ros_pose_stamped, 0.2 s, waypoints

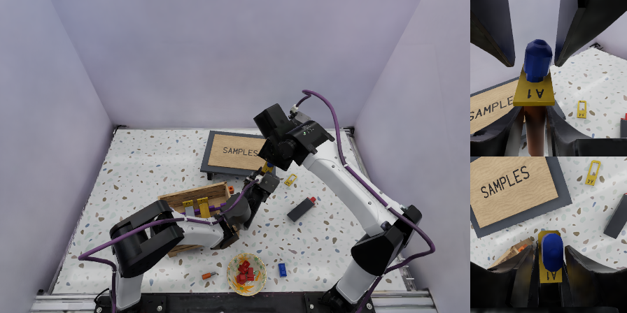R 358 -112 277, 65 -13 -75, -44 -87 -23, 37. L 348 -92 217, 87 -47 16, -43 -87 -23, 22. Camera -110 21 871, 62 -2 -78, -2 -100 2
right_pose: {position: {x: 0.3581, y: -0.1123, z: 0.2769}, orientation: {x: -0.900, y: 0.254, z: -0.354, w: 0.027}}
right_gripper: {position: 0.0374}
left_pose: {position: {x: 0.3479, y: -0.0922, z: 0.2168}, orientation: {x: 0.604, y: -0.232, z: 0.756, w: 0.097}}
left_gripper: {position: 0.0220}

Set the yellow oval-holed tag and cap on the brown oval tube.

right_pose: {position: {x: 0.3553, y: -0.1111, z: 0.2762}, orientation: {x: -0.903, y: 0.252, z: -0.346, w: 0.028}}
right_gripper: {position: 0.0421}
left_pose: {position: {x: 0.3479, y: -0.0922, z: 0.2167}, orientation: {x: 0.604, y: -0.233, z: 0.756, w: 0.098}}
left_gripper: {position: 0.0000}
